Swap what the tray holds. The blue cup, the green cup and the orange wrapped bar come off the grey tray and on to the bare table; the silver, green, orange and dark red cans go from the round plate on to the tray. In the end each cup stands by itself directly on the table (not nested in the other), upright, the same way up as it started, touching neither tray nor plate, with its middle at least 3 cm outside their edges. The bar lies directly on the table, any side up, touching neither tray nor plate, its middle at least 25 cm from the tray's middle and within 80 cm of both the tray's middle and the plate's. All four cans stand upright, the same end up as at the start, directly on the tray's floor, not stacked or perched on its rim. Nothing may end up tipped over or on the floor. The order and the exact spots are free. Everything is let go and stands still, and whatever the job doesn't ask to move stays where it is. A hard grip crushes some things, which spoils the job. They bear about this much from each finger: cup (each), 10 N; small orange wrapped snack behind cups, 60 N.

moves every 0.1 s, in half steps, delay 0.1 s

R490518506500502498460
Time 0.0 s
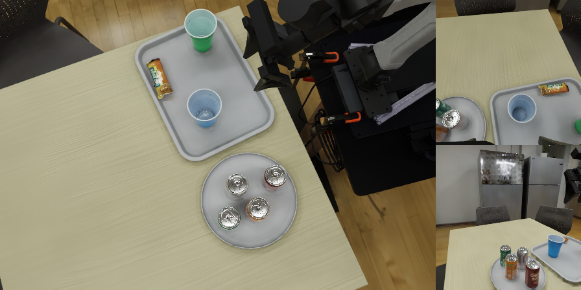C575 R519690333426563478472500596074

R478534513498502494460
R461572525498504488474
R451612537499506478500
R447646542499506472508
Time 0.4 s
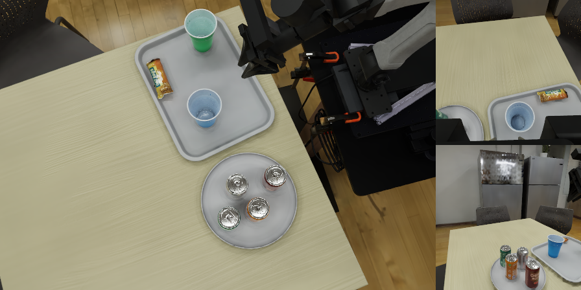C575 R513691335423560479474501597030

R449660542499504468500
R451660542499504468500
R451656542499504468500
R467650533499502464500
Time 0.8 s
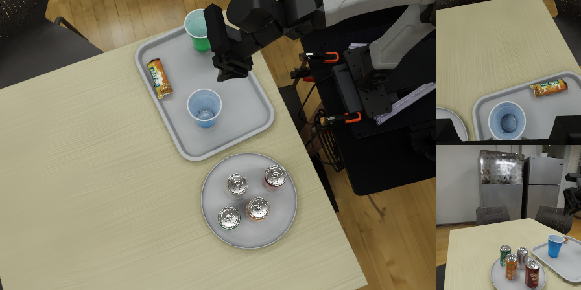C575 R500711343429568482480505598033

R481642525499500460500
R490604514499498470500
R492570508499498480500
R498536504498498490500
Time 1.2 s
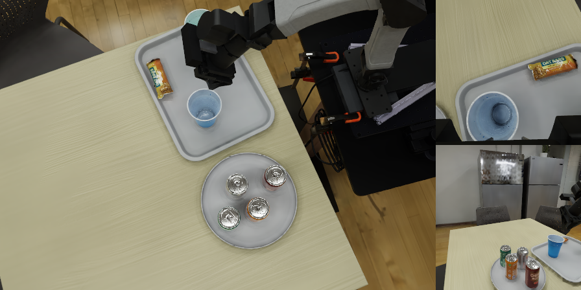C575 R497732346443581483483509598033

R500522504500498494500
R502514506
R502514506
R502514506
R500514506
R502512504
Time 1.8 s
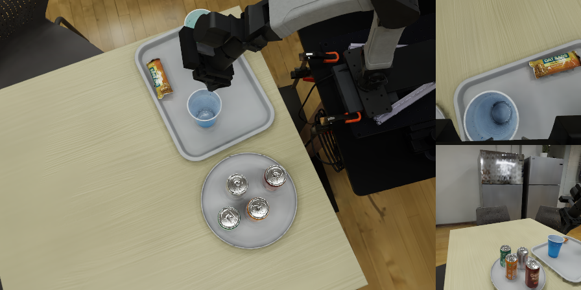C575 R496735347445582483483509598033

R502508502
R502504500
hold
hold
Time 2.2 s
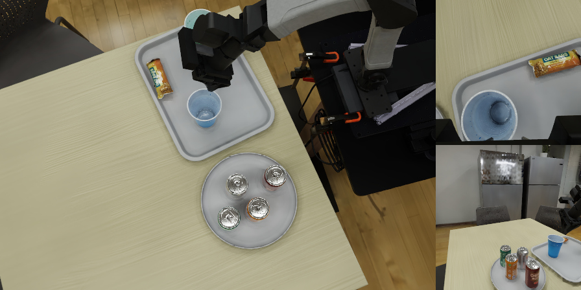C575 R496736347446582482482509598033

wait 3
R486516504500502502500
R470532507502504504500
R462554507504504504500
R464566505
R476564503504502498500
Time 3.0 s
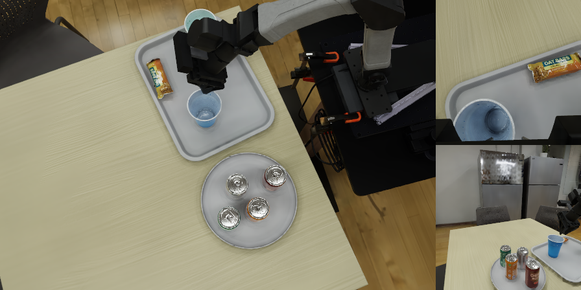C575 R492742347445581483483509598033

R488558504502502496500
R492540504
R490528504
R496516504
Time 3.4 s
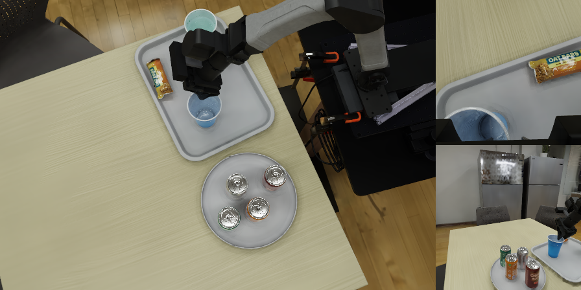C575 R490751347447583483483509598033

R500512504
R502508504
R502508504
R502508504
R502508504
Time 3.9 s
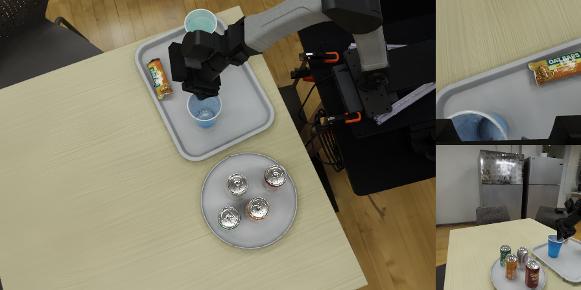C575 R489752347446582483483509598033

R506508504
R508508502
R508508502
R510508500
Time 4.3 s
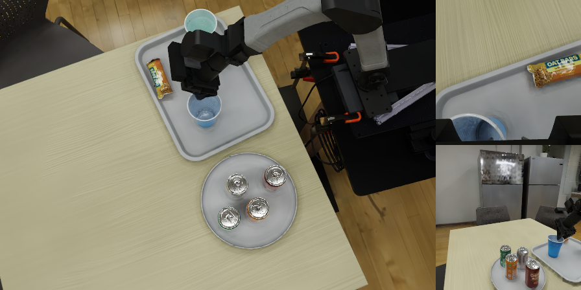C575 R488752347445582483483509598033

R508508500
R506504500
hold
hold
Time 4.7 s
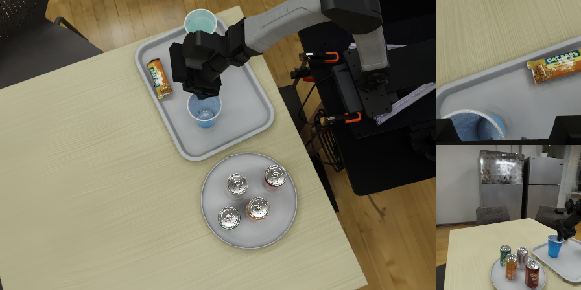C575 R489753348446583484483508598033

hold
R500500500500500498474
R500500500500500498474
R498498500500500498488
hold
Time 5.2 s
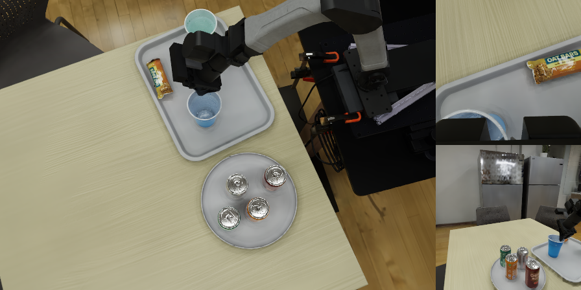C575 R489753348446583484483508598005

hold
hold
hold
R496498500
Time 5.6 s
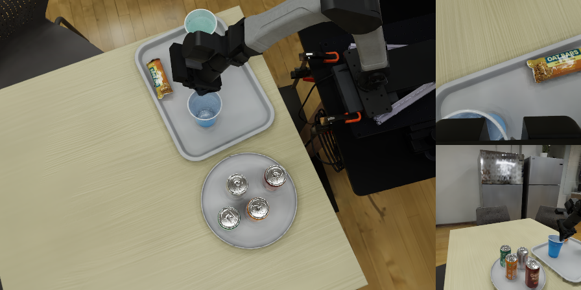C575 R490753348447583484483508598006

R496498500
R496498500
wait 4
R498464500500500506500
R498430498500500510500
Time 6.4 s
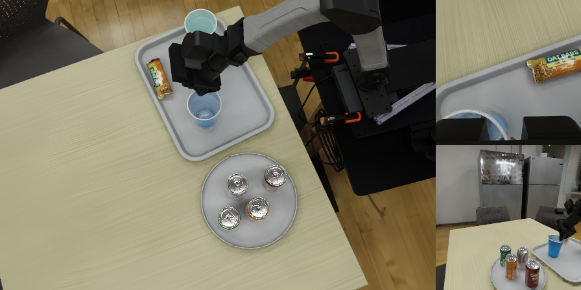C575 R489753348447583484484509598006

R481390471497504518500
R452352444497506530500
R419364401495510530500
R412398369491514520500
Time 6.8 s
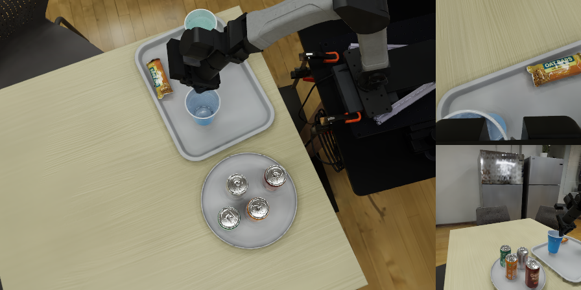C575 R487743344444582486485507599006

R414446355490518508500
R420492361492522496500
R430526378494524492500
R431534388494524496500
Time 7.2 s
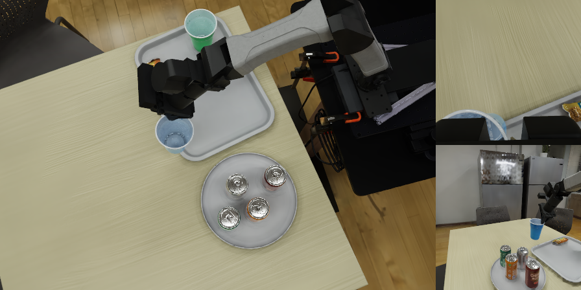C575 R472734320440579486488509599006

R447546416496522498500
R460558439496518498500
R479564467498514494500
R490566484500510494500
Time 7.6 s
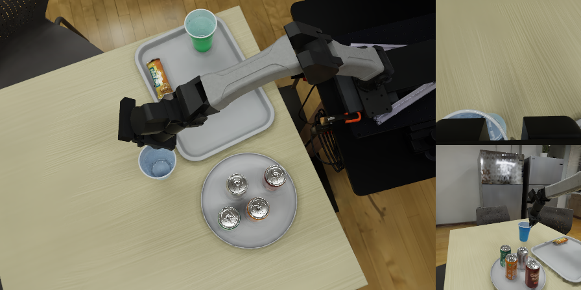C575 R463744306442581490496510599006

R496548490500506494500
R496532488
R494508486
R496496486
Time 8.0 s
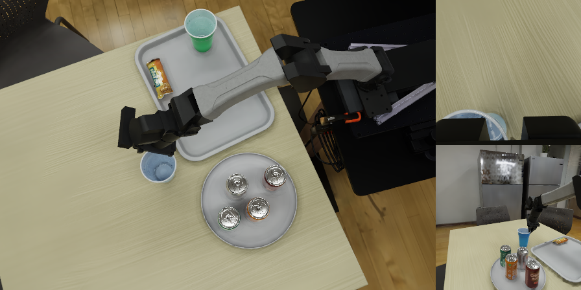C575 R463754306446584493499508600006

R496492486
R496494486
R496494486
R496494486
R500496488
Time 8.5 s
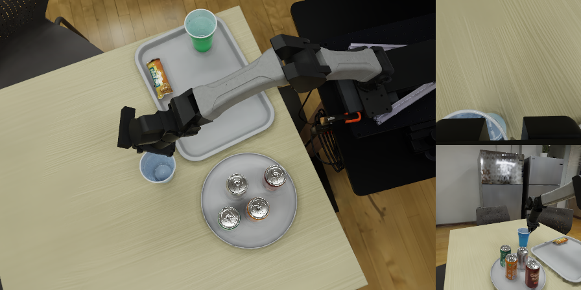C575 R462754306445583493499508600006

R500496492
R500496496
hold
hold
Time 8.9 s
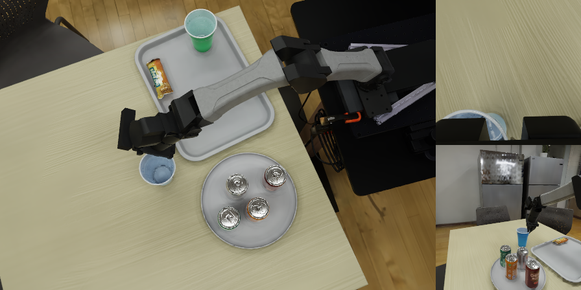C575 R462753305444583492500509600006

hold
R500498500500500500528
R500498500500500500528
R500498500500500500515
hold
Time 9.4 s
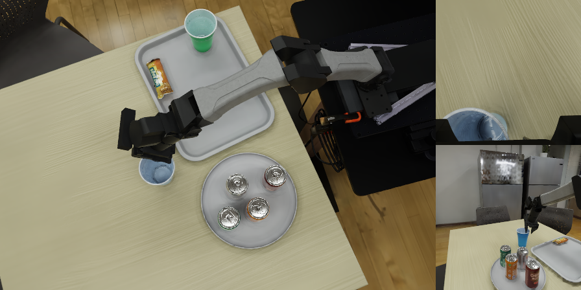C575 R462753305444583492500509600035

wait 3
R500462500498500504500
R500426500498500508500
R505380522496500510500
R507336540496500514500
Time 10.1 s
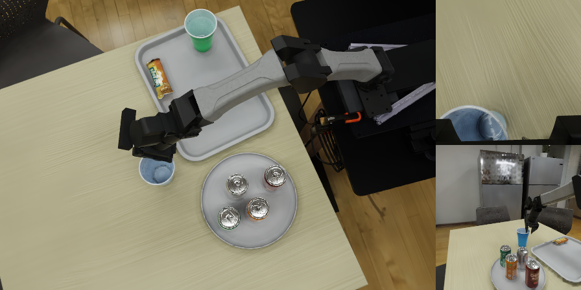C575 R464752305446584493500509600034

R515348587495502518500
R528392635496502514500
R545456673502504506500
R554500684
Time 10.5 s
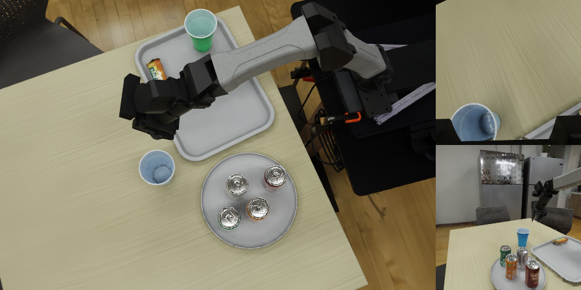C575 R465730318437577492502513599034

R563514672504498496500
R563502658504494498500
R559488654502492502500
R553480654502492506500
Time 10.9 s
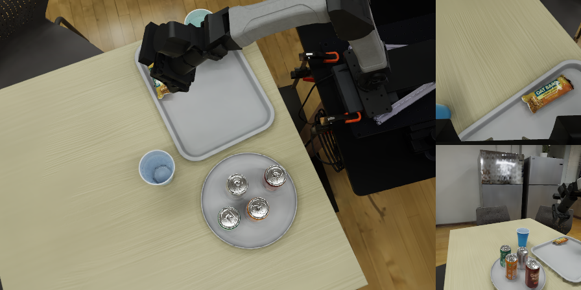C575 R474733348439580497509511599034

R555484654502490506500
R557490654504490504500
R557494650504490504500
R557494648504490504500
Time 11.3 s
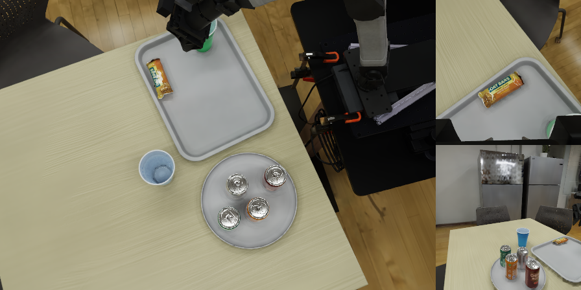C575 R481732377438579500513511599034

R556500638502488502500
R554506628500488500500
R537522587498488498500
R514536554498486498500
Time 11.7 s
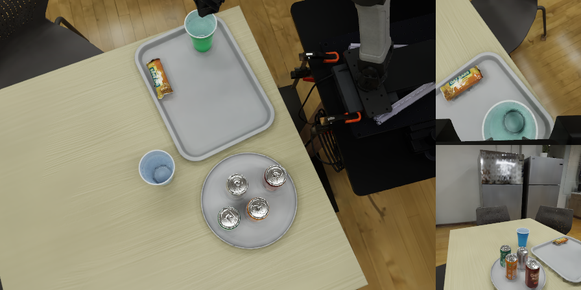C575 R491733401438579501515511598034

R505536520498488496500
R502524500498488498500
R500506498500490500500
R500502500500492502500
